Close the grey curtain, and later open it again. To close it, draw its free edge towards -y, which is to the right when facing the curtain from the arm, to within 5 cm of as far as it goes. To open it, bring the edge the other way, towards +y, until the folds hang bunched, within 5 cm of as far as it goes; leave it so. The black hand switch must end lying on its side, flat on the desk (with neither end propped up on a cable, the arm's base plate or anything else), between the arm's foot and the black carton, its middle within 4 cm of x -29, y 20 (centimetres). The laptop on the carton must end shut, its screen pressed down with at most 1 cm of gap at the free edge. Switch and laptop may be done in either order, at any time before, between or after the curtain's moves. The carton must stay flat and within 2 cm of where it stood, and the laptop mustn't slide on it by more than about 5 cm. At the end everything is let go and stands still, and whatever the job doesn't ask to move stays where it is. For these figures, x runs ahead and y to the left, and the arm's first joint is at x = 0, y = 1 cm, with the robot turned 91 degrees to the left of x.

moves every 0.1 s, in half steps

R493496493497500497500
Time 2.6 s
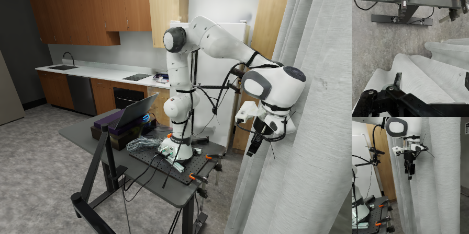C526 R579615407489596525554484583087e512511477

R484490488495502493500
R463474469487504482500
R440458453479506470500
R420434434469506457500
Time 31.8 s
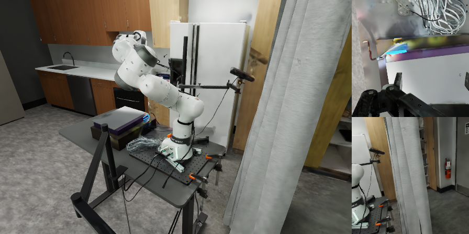C526 R442589559496599489441488420087e458540450

R659450369487544505500
R658468362490556505500
R659482358492564503500e517572399
R659502361494572503500e504586408
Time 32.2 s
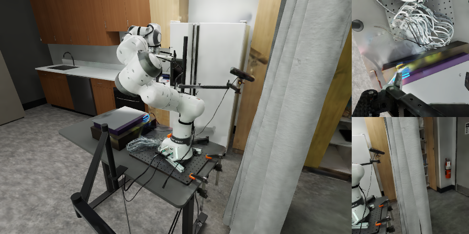C526 R463581543490599488423485438087e461545439

R658518365494576503500
R653538382492580506500
R649554398489582506500
R646568422486584509500
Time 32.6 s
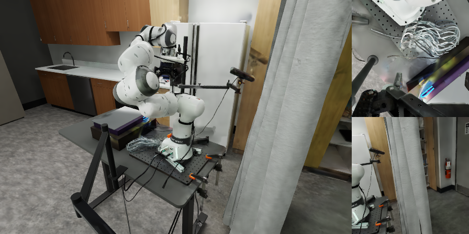C526 R485582529486599493405485472087e459556432

R645578441482586511500
R641590456479586514500
R639598471479586516500
R638610483479584519500
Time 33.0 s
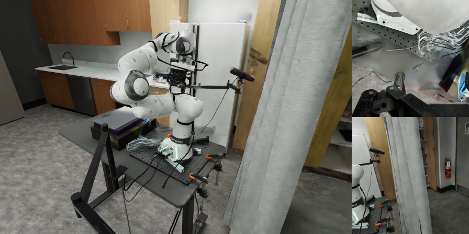C526 R505592525481598495403482514087e450559441

R634618488480582522500
R628632491480580528500
R621642493480580533500
R607658493483576536500
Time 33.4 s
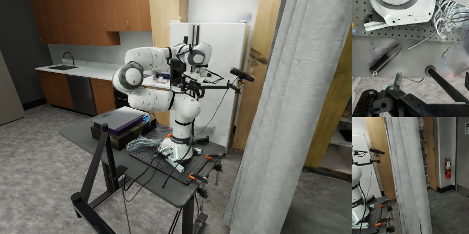C526 R526608527476597502418479552087e446550458

R592670495486572542500
R571678495489562541500
R555680494490554543500
R535676492492542541500
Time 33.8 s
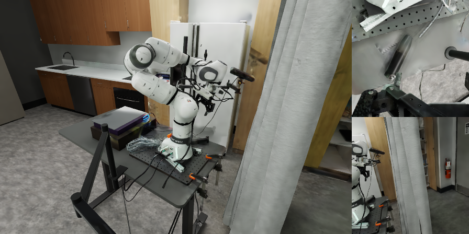C526 R543630528469594511441471575087e459531476

R521670492494534541500
R501650493494522538500
R490634493497514535500e728414569
R479604494498506531500
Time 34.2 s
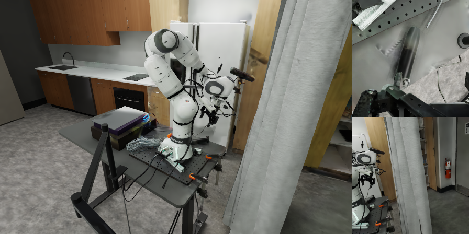C526 R549649528462591516455467583087e483516486

R474578495500502527500
R472550495499500521500
R469534493499498518500
R466526490499496516500
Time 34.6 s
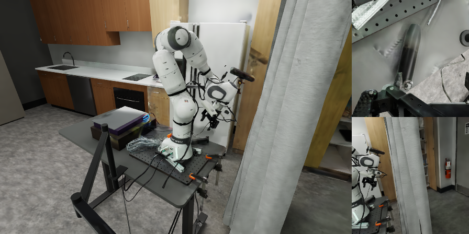C526 R550654529458589517459465584087e495512490

R464522489498496514500
R464522486498496514500
R463524484498496514500
R465522484499496513500
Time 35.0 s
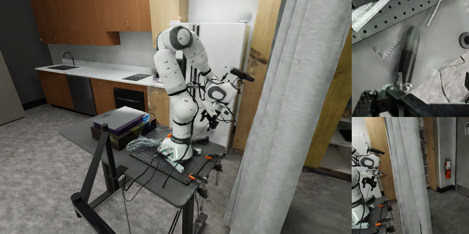C526 R548655529455588516459464584087e498512490

R473516485499496510500
R484510488497498506500
R494502492
R500498494
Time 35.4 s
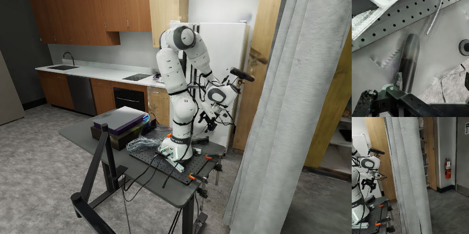C526 R545657528452586516460462583087e501512491

R503496494
R501496496
R503496497
R503496497
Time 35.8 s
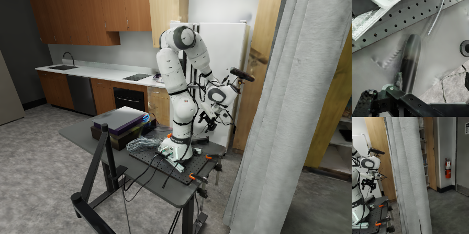C526 R545657527452586515459463583087e501512491

R501496499
R503496500
hold
hold
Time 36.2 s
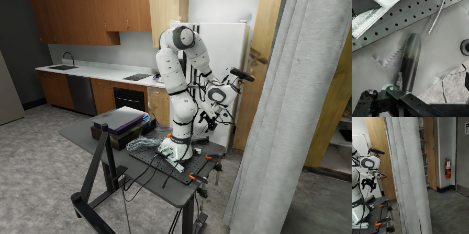C526 R546657527452587515459463583087e500512491

hold
R496500499
R496500499
R496500499
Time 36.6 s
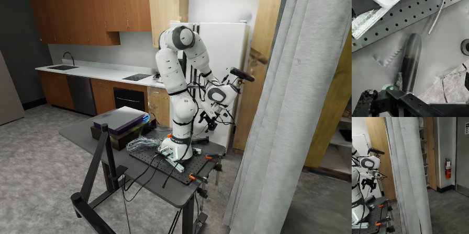C526 R546657527453587515459463584087e500512490

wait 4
R501508499500502500500
R504516498500504500500
R508542494499512501500
R514568491496518502500
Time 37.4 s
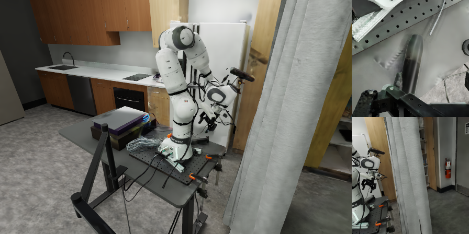C526 R546658526453587515461465585087e502512491

R510600495492526503500
R503622503490532505500
R491624516490528505478
R481620523492524506477
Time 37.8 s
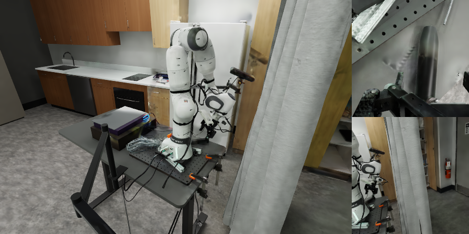C526 R546672524457589515472470591079e519512493

R478600529495518506481
R480582533496512504491
R487562534499508504500
R490550532
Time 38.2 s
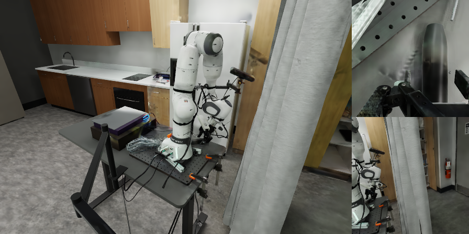C526 R543682526456588515477472593065e536516496

R495536526501504501460
R498526520500504500460
R501520517501502499460
R502516515501502499460
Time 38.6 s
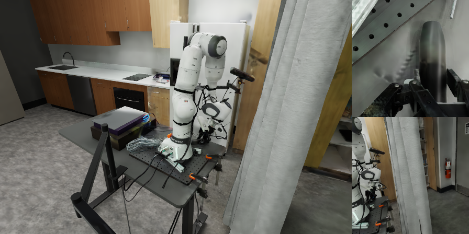C526 R543684527455588515478472594041e540517497

R501514514501502499460
R500514511501502499460
R500514511501500499460
R500514511501500499460
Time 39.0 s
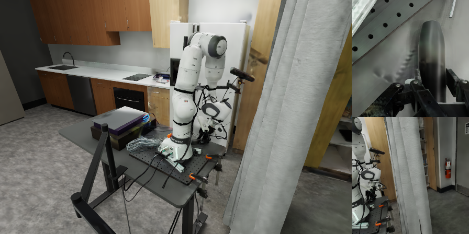C526 R543684527455588516479472594040e539517497

R500514511
R500514511
R500514511
R500514511
R503508508
R507500507
R514480502
R524458498
R528436493501502499490
R532420489
R526426486
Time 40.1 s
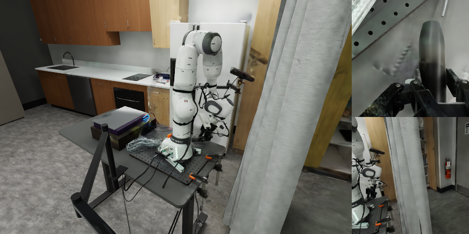C526 R546677528455588517479471593040e532514495

R519438482
R509458481
R501476482
R498486482
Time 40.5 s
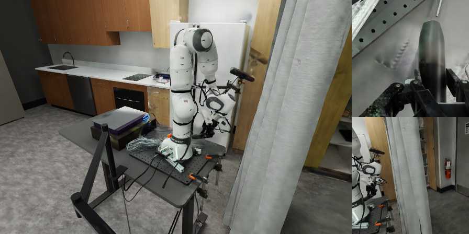C526 R548672528457588517478472593040e522512494

R495492485
R497492486
R498492487
R501494490
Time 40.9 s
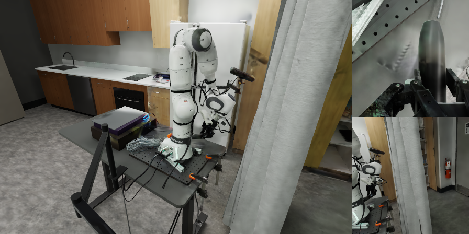C526 R548671526456588517479472594040e521512494

R501494493
R500496497
hold
hold
